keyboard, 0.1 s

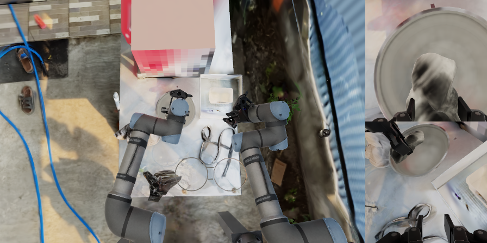R 220 1257 233, -55 83 6, 52 28 81, 32. L -43 1357 274, -11 99 11, 98 12 -13, 58. Camera 1468, 0 99 17, 100 0 0

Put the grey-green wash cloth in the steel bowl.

L> f16 x40
